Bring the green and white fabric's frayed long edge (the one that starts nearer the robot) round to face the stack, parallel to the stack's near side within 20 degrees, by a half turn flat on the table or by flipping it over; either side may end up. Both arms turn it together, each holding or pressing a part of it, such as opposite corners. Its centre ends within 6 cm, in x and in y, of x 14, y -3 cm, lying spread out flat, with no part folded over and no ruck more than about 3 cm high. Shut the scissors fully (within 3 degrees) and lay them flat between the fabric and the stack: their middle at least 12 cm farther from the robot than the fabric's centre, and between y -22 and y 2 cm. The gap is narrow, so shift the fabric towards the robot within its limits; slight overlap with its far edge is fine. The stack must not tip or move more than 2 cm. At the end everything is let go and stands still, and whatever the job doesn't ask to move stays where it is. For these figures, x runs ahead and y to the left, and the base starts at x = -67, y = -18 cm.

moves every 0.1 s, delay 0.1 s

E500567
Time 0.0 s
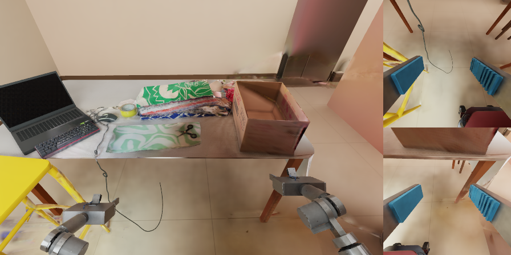C539 R595665370503564576600496499074e601630249 L410686353502567574600498499074e403634232 E500541

R502501499 L498500500 E500567
R502501499 L498500500 E500524
hold
hold
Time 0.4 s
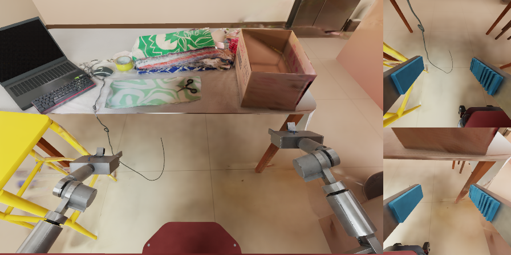C551 R597657369501564577600497501074e604622248 L412678349501567574600498501074e407625228 E500553

hold
R501494500e500493500 L499493500e499493499
R501487500e500486500 L499486500e500486500
R500483500e500482500 L500482499e500482499
R500482500e500482500 L500482499e500482499
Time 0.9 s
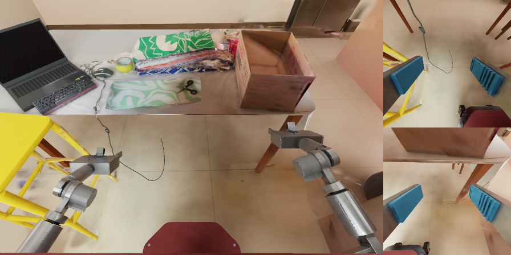C553 R595659368503564577600497499074e601624247 L410680352502567574600498499074e403628231 E500553

R500482500e500482500 L500483500e500483500
R500482500e500483500 L500483500e500483500
R500482500e500482500 L500482500e499483500
R500483500e500482500 L499482500e499482500
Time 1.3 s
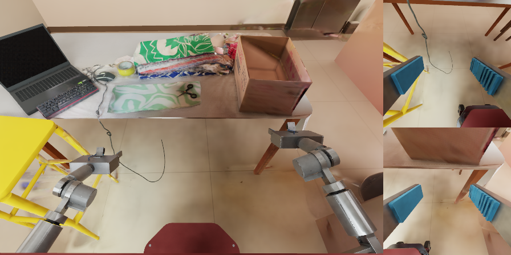C552 R598663365503564576600497499074e603629244 L413684349503567574600498498074e405632228 E500553

R500483500e500482500 L499482500e500482500
R501483500e500482500 L500482500e500482500
R501482500e500482500 L500482500e500483500
R500482500e500483500 L500483500e500483500
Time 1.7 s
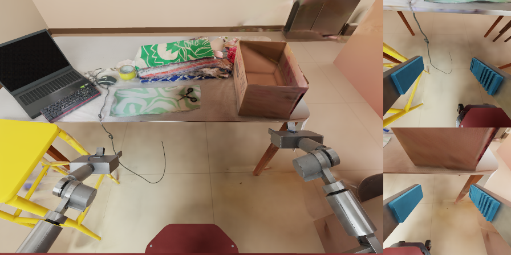C553 R597662368504564577600497498074e601627247 L411683354503567574600498498074e403631232 E500553

R500482500e500482500 L500483500e500483500
R500488500e501488500 L500488500e500488500
R500495500e500495500 L499495500e500495500
Re500498500 Le500498500
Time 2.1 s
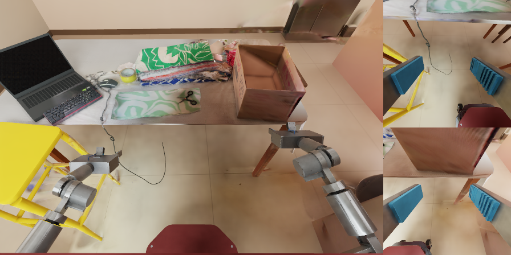C552 R597659370503564577600496499074e601625249 L411680354503567574600498498074e404628233 E500553

Re500498500 Le500498500
Re500498499 Le500498500
Re500498500 Le500498500
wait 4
R491502495498504502500 L504498499499504503500
R482503490495509504500 L508497497497509506500
R472504484493513506500e477500505 L512496496496513508493
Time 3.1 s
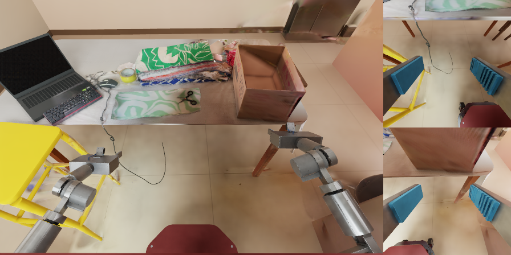C552 R595661368506567574600498494074e598625249 L412680354503569573600502494074e402628234 E500553

R465505480492516508500e472498506 L515495495495515510493
R462506479491517508500 L517494494494517512493
R459506478490518509500 L517494494494519513495
R458505477490518509500 L517494495494519512493
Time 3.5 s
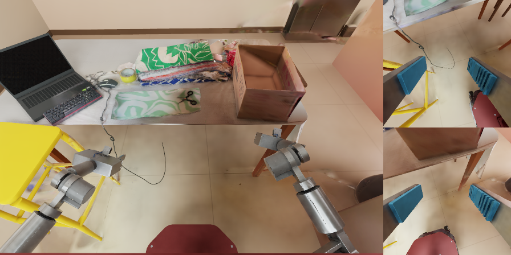C552 R580664359514577562594508468074e584624252 L419678351508575565594517469065e393626240 E500553

R457505477490518509500e471489515 L517494495494519512494
R457506476490519509500e477487517 L518494494495519512494
R459505477490519509500 L518493494495519512495
R458505477490518510495 L517493494494519513493
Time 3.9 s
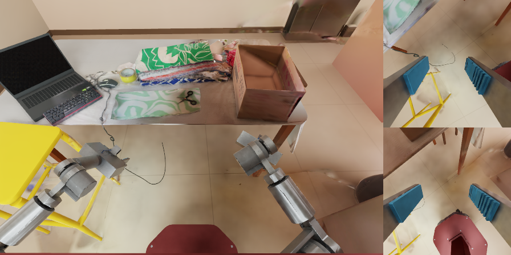C552 R562667348519588544579513440074e571619258 L426676348511582556576529441057e387623250 E500553

R457505477490518510495 L517493494494519513494
R458506477490518509500 L517493495494519512493
R459505477490518508500 L517494495494519512495
R459505477489518509500 L518493495494518513493
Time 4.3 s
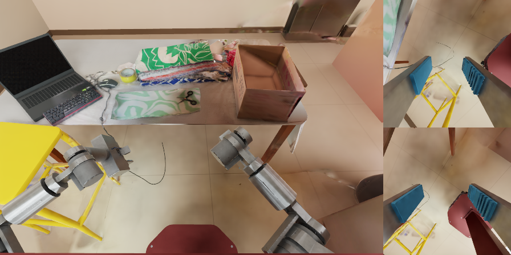C552 R543670338515596525556513418071e564613266 L434673346509589544548535420048e387618263 E500553

R459505477490518509500 L518493494495518513494
R461505479491518508500 L517493495495518512494
R464505480491516508500 L515494495494517511495
R471503484493512507500 L513494497496513508500
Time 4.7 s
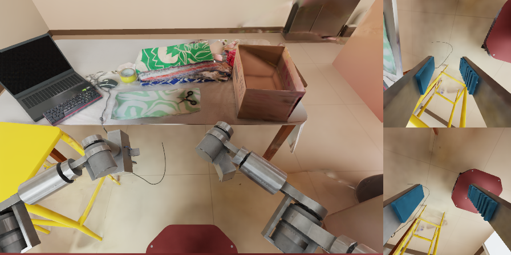C552 R525673328506600506529504404071e563606275 L441671343502594535517534407039e392614274 E500553

R478502488494510505500 L510495497497510506500e519500506
R489501494497505503500 L505498498498506504500e514503500
R498500499
hold
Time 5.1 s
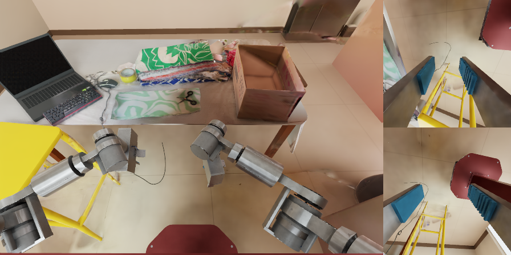C552 R517673323499600499518499402071e563602279 L445670342500595530502530405038e398612278 E500553

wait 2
B505501500
B510502500
B514503501
B517504501
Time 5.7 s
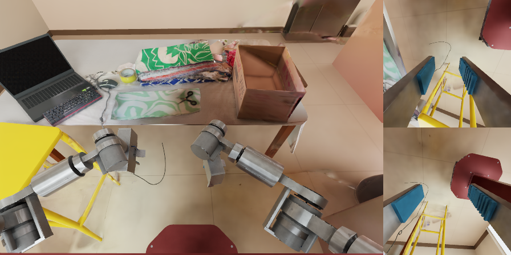C552 R517673324499600499518499402071e563602279 L445670342499595530502530405038e398612279 E500553

B517504501
B517504501
B517504501
B518504501
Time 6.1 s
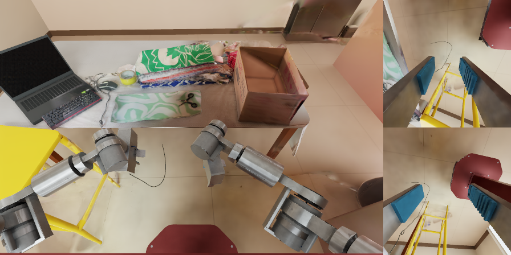C552 R519674324499600499516499401071e564603279 L446671343500595530501530405038e399613281 E500553

B518504501
B518504501
B517504501
B517504501
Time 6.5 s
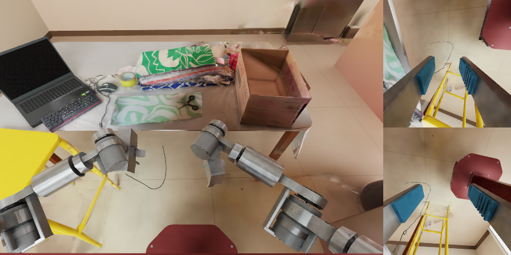C552 R518674324499600499519499402071e564603280 L445671341499595530503530405038e399613277 E500553

B517504501
B517504502
B517504502
B517504501
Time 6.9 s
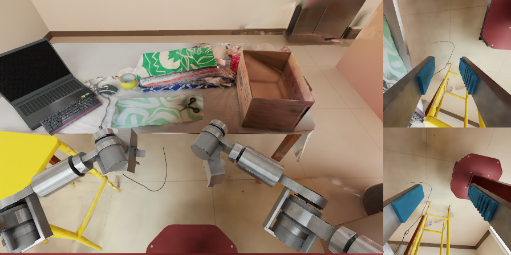C552 R517674324499600499519499402071e563603280 L444671341499595530503530405038e398613277 E500553

B517504501
B518504501
B518504501
B518503501
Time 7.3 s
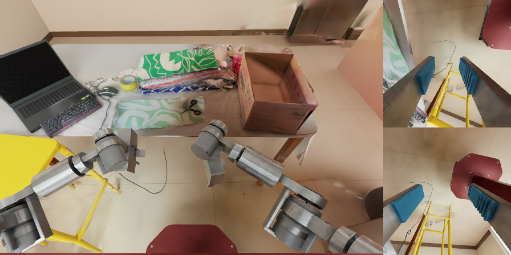C552 R516673321499600499518499402071e562602277 L444670339499595530502530405038e397612276 E500553

B517503501
B517504501
B517504501
B517504502
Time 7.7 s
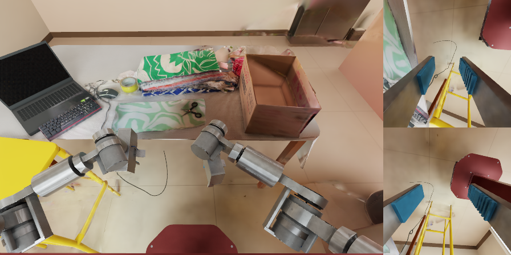C552 R515675322499600499518499402071e561603277 L442671340499595530502530405038e395614277 E500553

B518504502
B517504502
B518504501
B517504501
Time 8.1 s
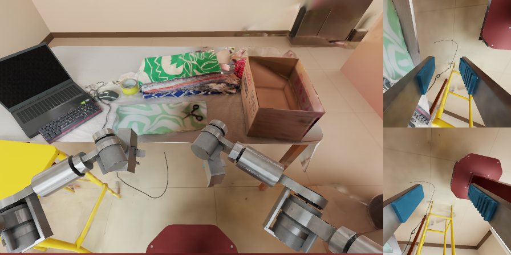C552 R516672324499600499519499402071e562601280 L443668341499595530503530405038e397611277 E500553

B517504501
B517504501
B517504501
B518504501
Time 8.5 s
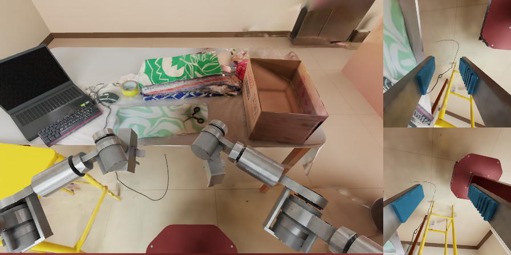C552 R511675322499600499518499402071e557603277 L439671339499595530502530405038e392614276 E500553

B518504501
B518504501
B517504501
B517504501
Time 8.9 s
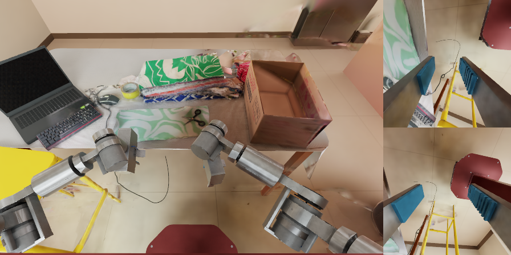C553 R512671321499600499518499402071e558600276 L440667339499595530502530405038e393610276 E500553

B517504502
B517504502
B518504501
B517504501
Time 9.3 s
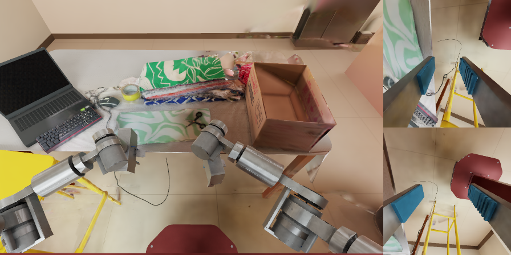C552 R512674325499600499519499402071e557603280 L439671342499595530503530405038e392613278 E500553

B518504501
B517504501
B517504502
B517504501
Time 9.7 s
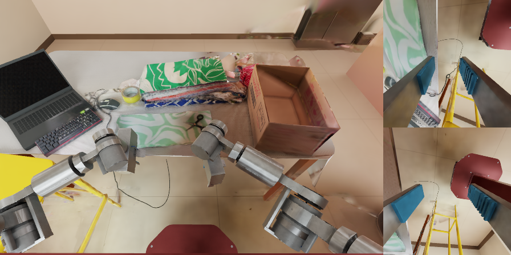C553 R518678323499600499517499402071e563607279 L445674342499595530502530405038e398617278 E500553

B517504501
B518503501
B518503502
B518504502
